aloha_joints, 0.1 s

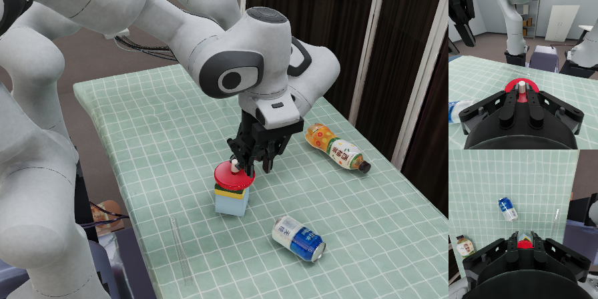R joints -10 -17 20 -148 8 132 47, 412 -180 225, 0 0 -100, -100 -4 0, 30. L joints 26 65 -62 -91 10 88 77, 423 -53 138, -81 -26 -52, -31 95 0, 14. Camera 77 -880 901, 27 73 -63, 94 -35 0
[0.453, 1.140, -1.074, -1.586, 0.167, 1.538, 1.345, 0.16, -0.178, -0.298, 0.351, -2.590, 0.131, 2.302, 0.819, 0.35]

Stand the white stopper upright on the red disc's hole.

[0.451, 1.143, -1.076, -1.579, 0.168, 1.533, 1.351, 0.05, -0.178, -0.298, 0.351, -2.590, 0.131, 2.302, 0.819, 0.35]
